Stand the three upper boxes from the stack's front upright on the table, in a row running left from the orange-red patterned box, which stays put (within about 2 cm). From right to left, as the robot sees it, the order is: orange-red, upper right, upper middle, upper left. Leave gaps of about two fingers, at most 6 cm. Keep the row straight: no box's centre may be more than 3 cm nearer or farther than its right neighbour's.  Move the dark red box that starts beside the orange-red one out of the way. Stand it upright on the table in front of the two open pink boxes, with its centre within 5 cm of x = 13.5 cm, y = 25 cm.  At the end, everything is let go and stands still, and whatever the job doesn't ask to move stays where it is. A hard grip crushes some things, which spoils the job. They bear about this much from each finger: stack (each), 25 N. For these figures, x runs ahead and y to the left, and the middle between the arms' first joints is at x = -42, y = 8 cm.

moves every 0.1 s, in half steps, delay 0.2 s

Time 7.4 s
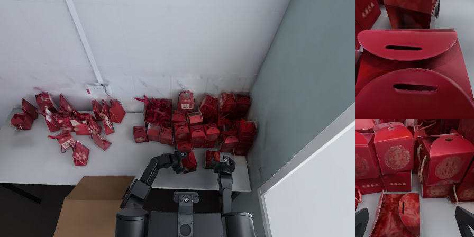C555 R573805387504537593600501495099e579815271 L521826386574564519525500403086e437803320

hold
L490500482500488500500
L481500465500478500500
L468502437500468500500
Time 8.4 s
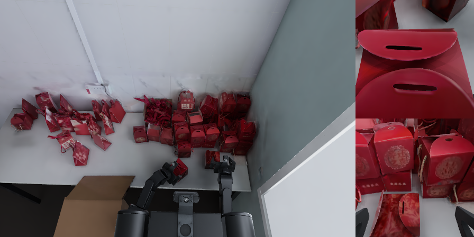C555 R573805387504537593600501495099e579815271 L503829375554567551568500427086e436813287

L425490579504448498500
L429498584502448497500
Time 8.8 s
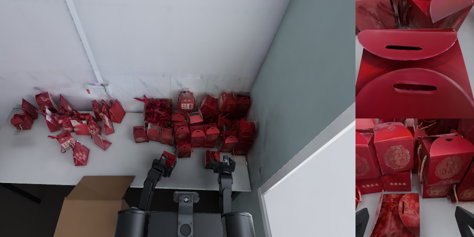C555 R573805387504537593600501495099e579815271 L486826388530565570591501459086e443815284

L448508604499470497500
L451520599500476500500
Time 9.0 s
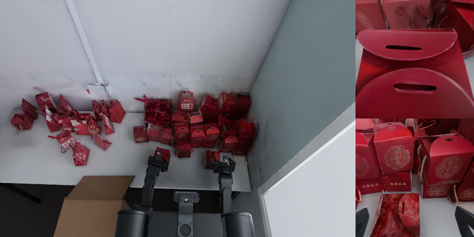C555 R573805387504537593600501495099e579815271 L478826396518565574597500476086e447815288

L461528589497480501500
L491540550496492500500
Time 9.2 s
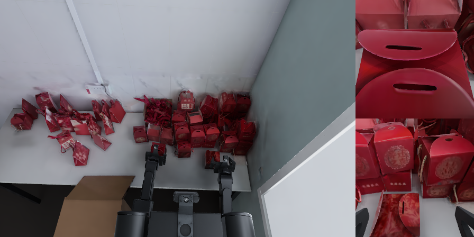C555 R573805387504537593600501495099e579815271 L472827406510564577599500486086e448815295

L509540524e500494523
L513540505e498498508
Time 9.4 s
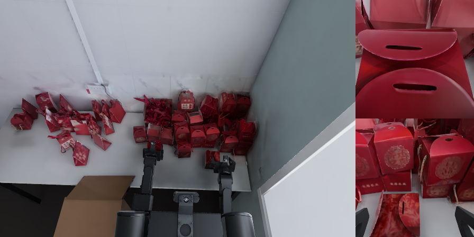C555 R573805387504537593600501495099e579815271 L467829413505564577600501493086e448814300

L512536503
L511522502
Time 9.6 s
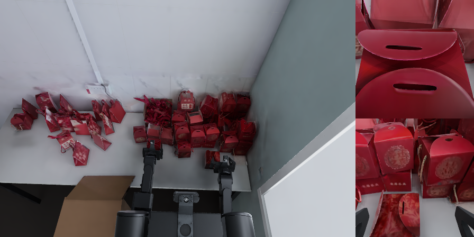C555 R573805387504537593600501495099e579815271 L467832415505563577600500494086e449813302

L511514502
L510506503497502501515
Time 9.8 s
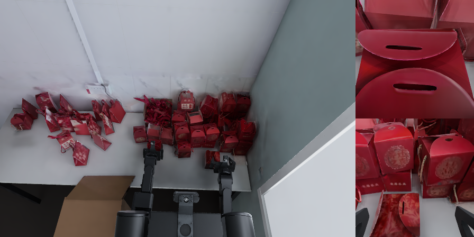C555 R573805387504537593600501495099e579815271 L467834415505564577600499494086e449813302

L510506503497502501515
R483490513495494501500 L511506502499502502511
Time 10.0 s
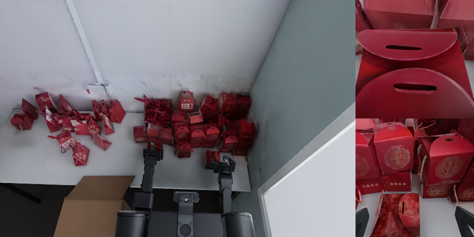C555 R573805387504537593600501495099e579815271 L467835415505564577600499494088e449813302

R468482527486488503500 L511504502
R439454557483478506500 L508492486
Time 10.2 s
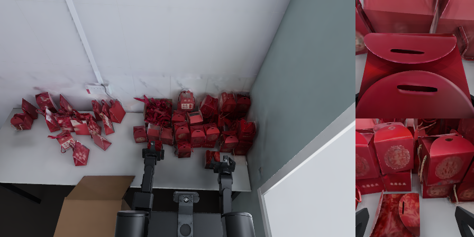C555 R573805387504539592600501495099e579815272 L467835415505564577600499494098e449813302

R424440573480472507500 L502478473e488504481
R416438583477468507500 L499452458e484506465
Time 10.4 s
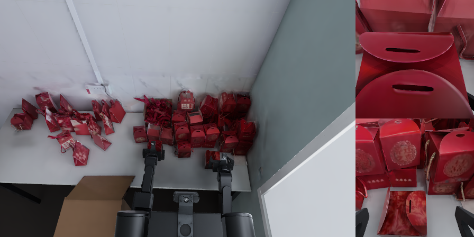C555 R568804390498546589600503501099e579815278 L468835414505565576600500494099e448813302

R414446582472468509500 L494444443
R427480580479478504500 L481428449
